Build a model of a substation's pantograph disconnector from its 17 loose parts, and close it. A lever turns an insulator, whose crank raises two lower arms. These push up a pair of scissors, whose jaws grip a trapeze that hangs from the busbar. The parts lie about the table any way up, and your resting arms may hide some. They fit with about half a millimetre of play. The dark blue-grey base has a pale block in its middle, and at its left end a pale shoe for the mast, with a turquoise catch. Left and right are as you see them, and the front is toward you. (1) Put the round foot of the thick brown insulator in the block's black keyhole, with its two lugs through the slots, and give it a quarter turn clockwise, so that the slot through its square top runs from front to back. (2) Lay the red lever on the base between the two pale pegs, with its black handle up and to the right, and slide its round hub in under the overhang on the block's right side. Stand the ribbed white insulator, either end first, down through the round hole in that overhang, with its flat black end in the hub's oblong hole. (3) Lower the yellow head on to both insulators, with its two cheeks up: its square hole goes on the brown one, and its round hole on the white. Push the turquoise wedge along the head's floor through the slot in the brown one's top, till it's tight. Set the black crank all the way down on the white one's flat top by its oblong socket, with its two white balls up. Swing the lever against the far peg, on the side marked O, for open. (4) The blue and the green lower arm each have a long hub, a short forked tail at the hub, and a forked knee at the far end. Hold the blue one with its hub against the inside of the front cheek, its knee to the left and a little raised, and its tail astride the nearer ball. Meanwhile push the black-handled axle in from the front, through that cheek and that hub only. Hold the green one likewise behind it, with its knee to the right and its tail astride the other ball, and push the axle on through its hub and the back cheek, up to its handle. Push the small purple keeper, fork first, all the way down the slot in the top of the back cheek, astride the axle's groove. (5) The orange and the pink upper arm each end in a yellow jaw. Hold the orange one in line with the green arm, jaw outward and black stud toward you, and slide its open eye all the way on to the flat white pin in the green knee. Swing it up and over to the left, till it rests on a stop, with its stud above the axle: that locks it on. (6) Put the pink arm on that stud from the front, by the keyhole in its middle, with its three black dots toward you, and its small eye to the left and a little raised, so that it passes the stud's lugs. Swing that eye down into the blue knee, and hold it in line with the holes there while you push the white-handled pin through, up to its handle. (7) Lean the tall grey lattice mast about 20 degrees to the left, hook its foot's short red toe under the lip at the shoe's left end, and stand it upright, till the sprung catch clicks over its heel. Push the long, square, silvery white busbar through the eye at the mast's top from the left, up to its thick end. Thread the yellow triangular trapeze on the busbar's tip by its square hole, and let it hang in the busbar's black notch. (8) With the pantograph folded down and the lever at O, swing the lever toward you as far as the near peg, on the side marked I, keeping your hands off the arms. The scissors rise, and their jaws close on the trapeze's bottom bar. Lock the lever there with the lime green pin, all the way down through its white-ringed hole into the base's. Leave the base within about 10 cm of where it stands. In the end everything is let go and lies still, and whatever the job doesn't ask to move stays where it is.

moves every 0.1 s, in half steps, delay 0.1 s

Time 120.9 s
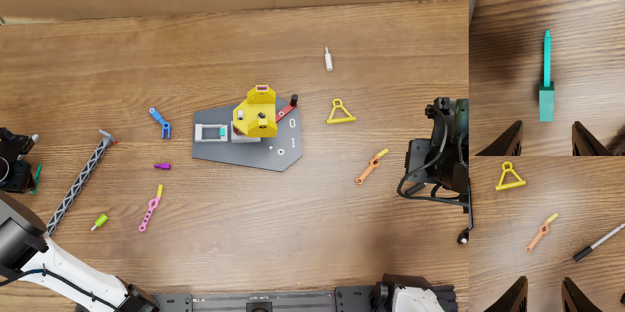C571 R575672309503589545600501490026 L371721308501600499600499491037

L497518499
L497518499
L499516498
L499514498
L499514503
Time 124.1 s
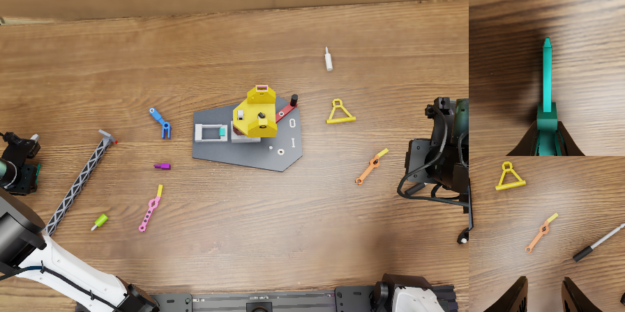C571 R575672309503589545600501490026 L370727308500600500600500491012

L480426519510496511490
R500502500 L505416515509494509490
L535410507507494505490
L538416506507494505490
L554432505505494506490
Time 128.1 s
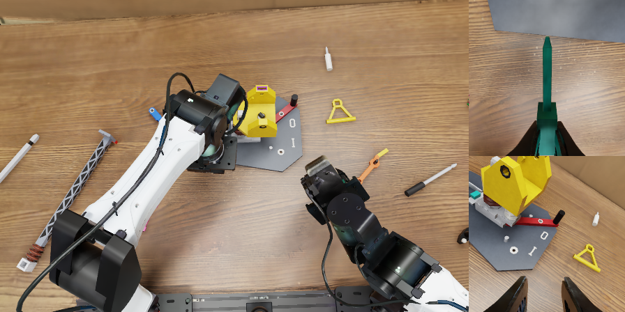C571 R532690310473545585581462546026 L486697313501600500600499492012

R456544501517480480500 L574496519502494499490
R449552500519474475500 L546502540502492499490
R441554502523470475500 L518504556500490500490
R458552496515476475500 L502504546500492500490
R464560495510476471500 L494500523500494500490
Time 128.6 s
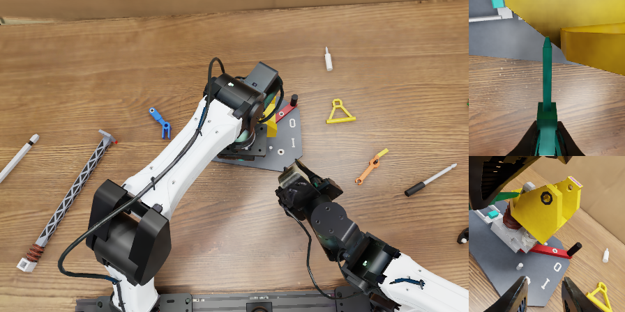C571 R521697312463532587570448549026 L496699321501600500600499495012

R463546502512476479500 L495494507
R463550502510476480500 L496492502
R469538500507480483500 L496496500
R477520502505486488500 L495500498
R480506505506490495500 L494502496
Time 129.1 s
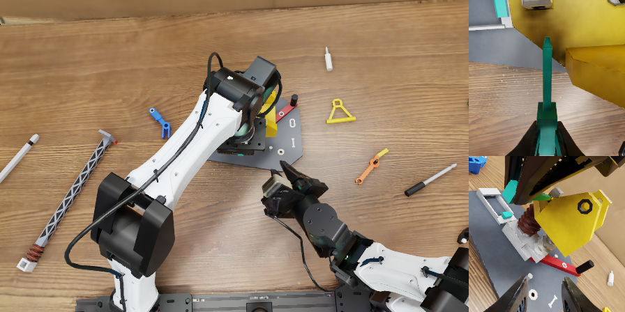C571 R515700314456526586561439550026 L496699322501600500600499495012

R483500506505492497500 L492502493498498501490
R483500506504492500500 L491504491
R482496509504494500500 L491506491
R482498509504494500500 L489508492497498504490
R480496510505494502500 L488508490
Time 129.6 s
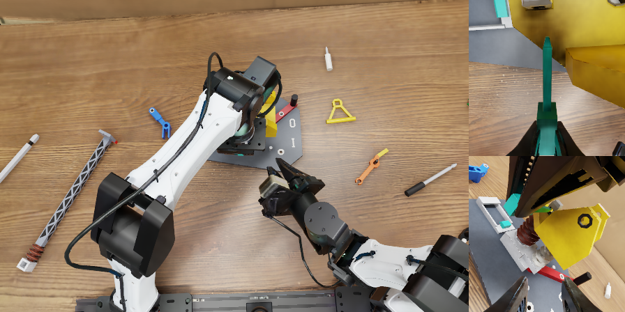C571 R513699315453522585560437549026 L496699322501600500600499495012

R482496509503494501500 L488508490
R485500505 L490508489
R487498504 L490508489
R487498504 L490508489
R487496506 L492506493
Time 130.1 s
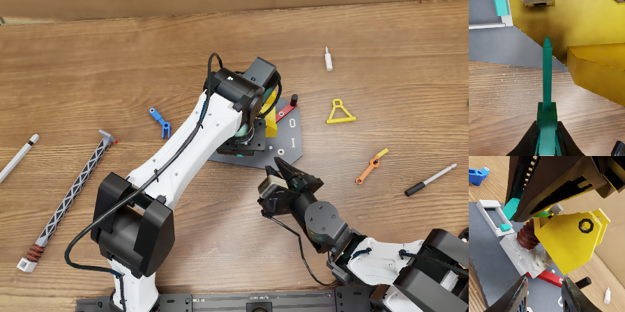C571 R513699316451520585559436549026 L496699321500600499600500495012

R487496506 L496500495
R491500504 L497498499
R494502501 L498496501
R498504501 L498494501
L498494501
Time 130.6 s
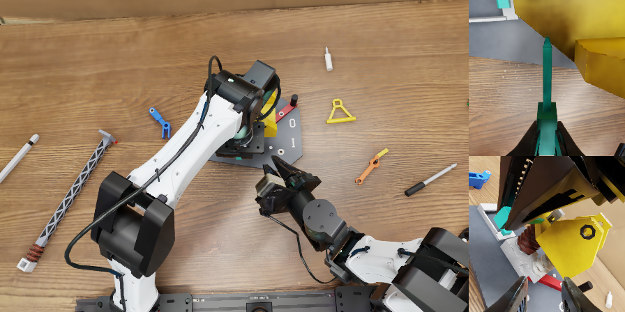C571 R511698316450520584558436550026 L495701320499600498600500496012

L498494501
L499494503
L499494503
L501494502
L501494502
L501494502
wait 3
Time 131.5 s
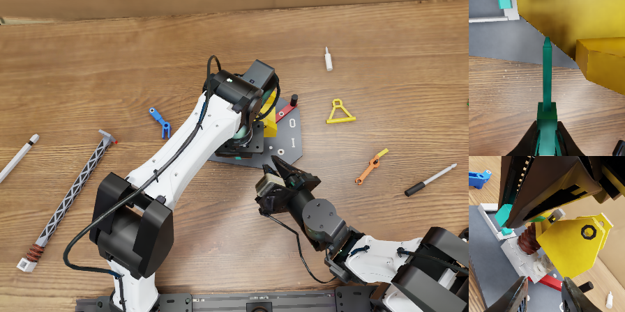C571 R511699316450520584558436550026 L495700320500600498600500496012

hold
L501498506
L501498511
L501498515
L503498519
L503500519
L503504516
L503510514
L503512514
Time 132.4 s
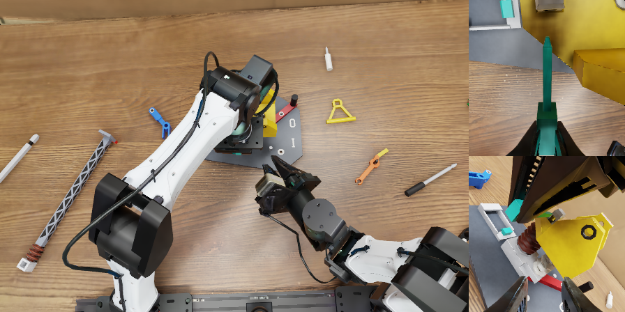C571 R511699316450520584558436550026 L495698322501600501600499497012

L503516514
L501518515495502503490
L503520514495502503490
L502518513495504503490
L503518510495504503490
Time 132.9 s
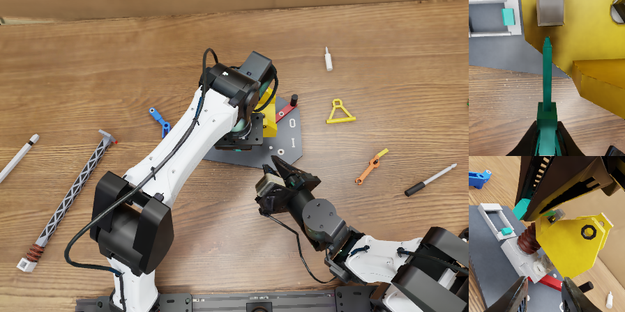C571 R511699316450520584558436550026 L495698324502600501600498498012

L503516510495504503490
L503518510495504503490
L503518510493504504490
L503518510493504504490
L503518510495502503490
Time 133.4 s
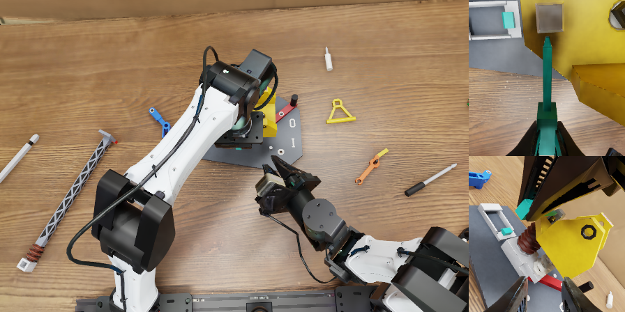C571 R511699316450520584558436550026 L495698325501600501600499498012

L503518510495502503490
L503518510495504503490
L504518513495504503490
L503518516495504503490
L503520519495502503490
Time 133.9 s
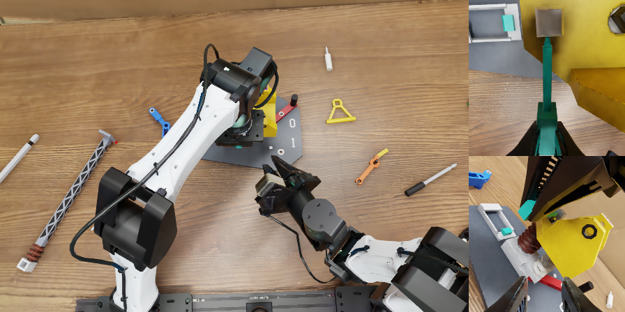C571 R511699316450520584558436550026 L495698326501600501600499498012

L502520521
L503520519
L503520519
L503518519
L503518519
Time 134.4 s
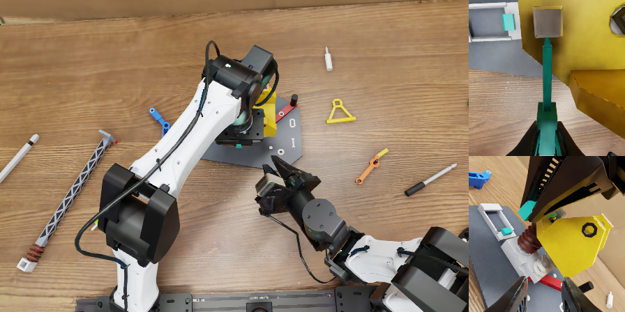C571 R511699316450520584558436550026 L495698326500600499600499498012

L503518519
L500516518
L498508514
hold
L502500495
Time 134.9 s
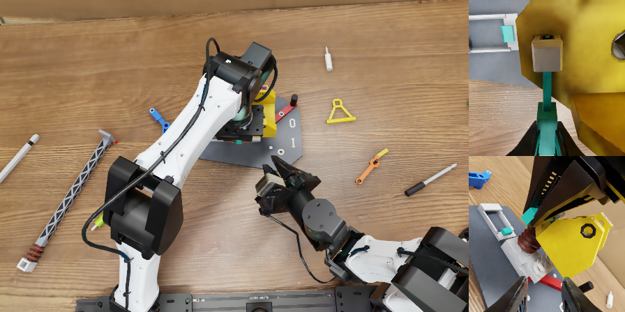C571 R511699316450520584558436550026 L495701329501600498600499497012

L502500495
L502500495
L500500496
hold
L499502507501502502490
L498502519
L499504525503504501490
L501504524
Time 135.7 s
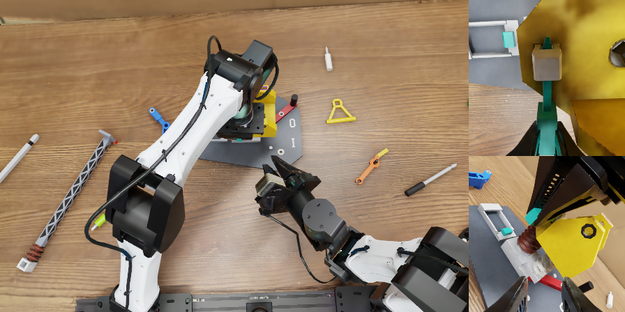C571 R511699316450520584558436550026 L495701331500600500600500497012

L499502516
L500502518
L501502524503500496490
L501502524
L501502529505502496490
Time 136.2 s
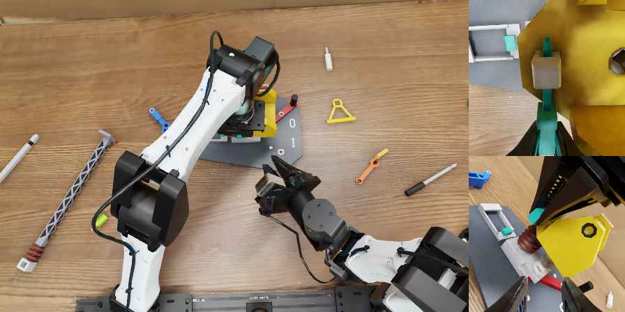C571 R511699316450520584558436550026 L495701332498600498600502496012

L501504533505502496490
L502504537506502495490
L501504539507502496490
L502502535507502496490
L501502529507502496490
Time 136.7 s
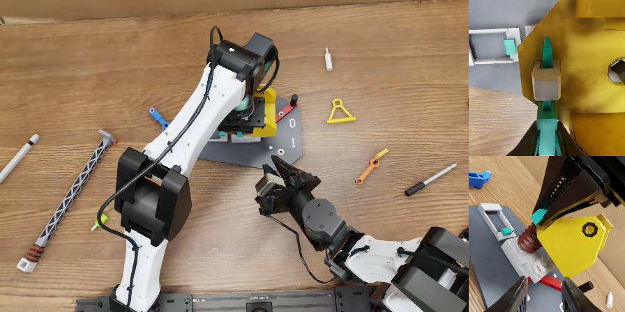C571 R511699316450520584558436550026 L495701334499600497600501497012

L500502522507502496490
L501502520505502497490
L501502520505502497490
L501502520505500497490
L502502517505500497490
L502500517505500497490
L502502517
L502500517505500497490
L502502517
L502502517
L501500515
L501500515
L501502515
L501502515
L501500515
L501500515
L500502509
L499502503
L498502496502500499490
L497502490
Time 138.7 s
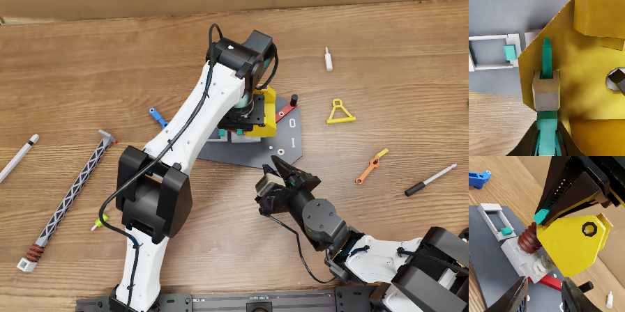C571 R511699316450520584558436550026 L495701335499600497600501496012

L498502487
L498502492
L499500494502500499490
L499500494
L499500494
L499500494
L499500494
L499500494
L499500494
L499500494
L499500494
L499500494
L499500494
L499500494
L499500494
L499500494
R494472501496506515480 L500500496502500499514
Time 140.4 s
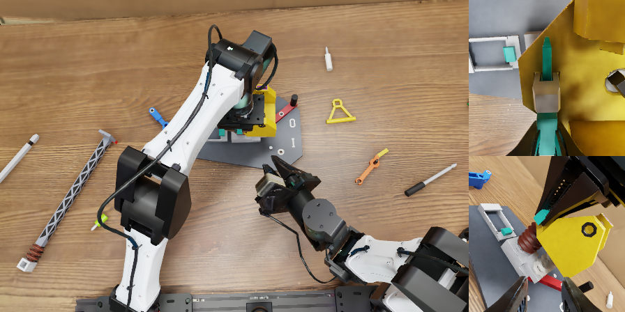C571 R511699316450520584558436550026 L495701335500600498600500496012

R490444503494512529480 L501500497502500499505
R488430503489518537493 L501482497
R487432504484520539500 L501464475493498499500
R487456506477524531500 L502434477496498500500
R487472509474526528500 L503416479499496498500
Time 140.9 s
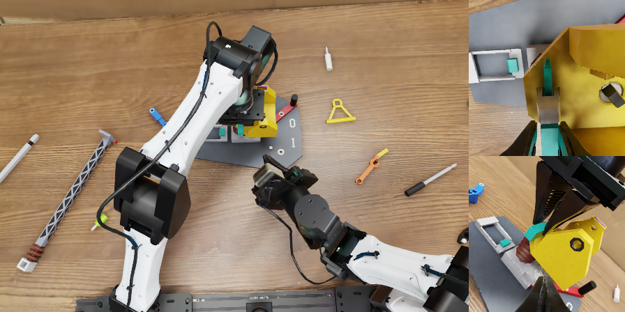C571 R509693317454524586568448551001 L495698338500600503600500496017

R490474507483522524500 L505434482
R490478507486522522500 L484450468500494500500
R488486508486522518500 L462458450501490502500
R484494508485522514500 L443446434504488503500
R487496506488518512500 L451442446505488502500
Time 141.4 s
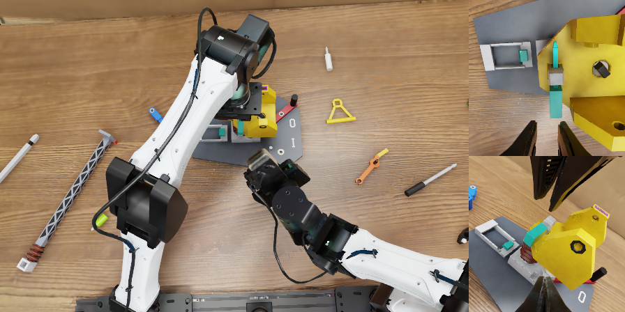C571 R506692319464534587580463548001 L491687335499600506600501497017

R487498506490520512500 L445448447507488501500
R484498508488522512500 L436470442505490502500
R478498511488524512500 L423476433505490502500
R477494511489526514500 L416472434507490501500
R477494511491528513500 L417474431509492500500
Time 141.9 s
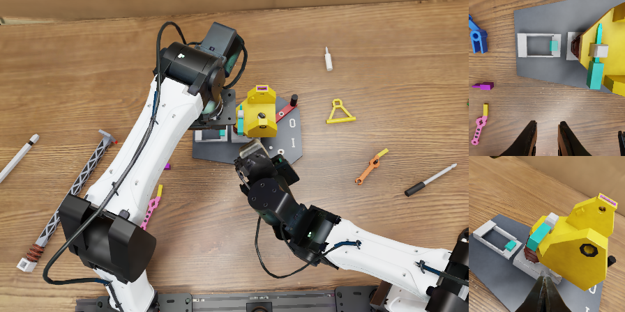C571 R502694321473541587586470541001 L478680329498599517600501504017

R477494511492530515500 L420480432507494501500
R477496511494530514500 L422488431505496502500
R477496511495532513500 L423492433505496502500
R476498510497532513500 L425496432505496502500
R478498509502532513500 L425496432505496502500
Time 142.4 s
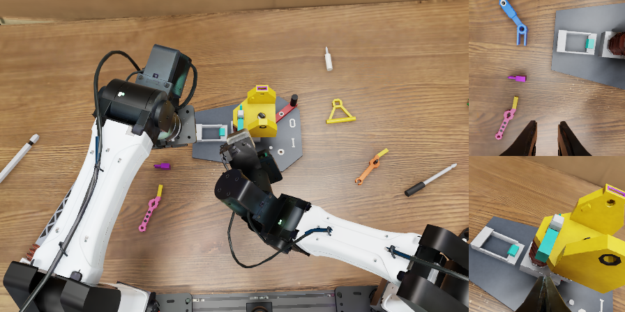C571 R498695324485547587593476529001 L463676321497596526599501510017

R478500506505532511500 L426498431505498502500
R480500505504532509500 L429500432507498501500
R484502499509532509500 L432502433507498501500
R487500495512530510500 L441504438504500500500
R491500491513526509500 L454506442501502497500
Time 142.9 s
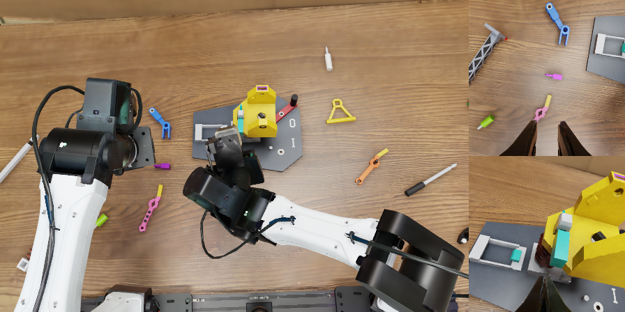C571 R493698325501548588597480510001 L443673312491592537598502518017

R494498492512522507500 L469510451500504496500
R495494494512516505500 L487512460498506492500
R503498496513512503500 L498510463498506492500
R508502498511510499500 L501510466498506492500
R512506497507508496500 L501508466500504491500
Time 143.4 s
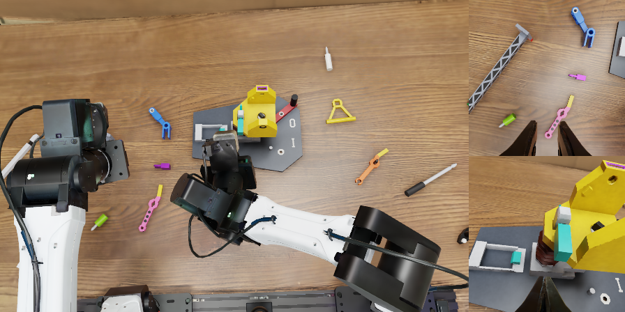C571 R492699325507546589599483501001 L435672308488590541598504520017

R513508496506508495500 L502508468500504491500
R514508497506506495500 L506510471497504490500
R516512497505506493500 L508512471497504490500
R517514498505506491500 L508512471497502490500
R519516497505506491500 L510512471499502489500
